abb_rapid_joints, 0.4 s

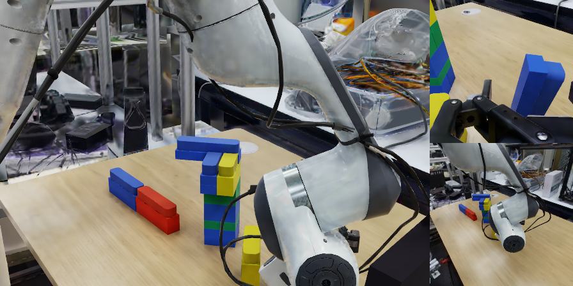R joints -5 22 -10 -136 104 113 25, 558 50 100, 55 76 -35, 80 -60 -5, 87. Camera 17 -595 597, 44 82 -38, 88 -47 0
MoveAbsJ [-5.1,21.9,-10.2,-136.3,103.7,112.7,25.3], vmax, fine, tool0;
g_MoveTo 87.4;

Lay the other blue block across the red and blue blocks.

MoveAbsJ [-7.2,28.6,-13.9,-121.7,79.0,102.0,33.4], vmax, fine, tool0;
g_MoveTo 88.0;
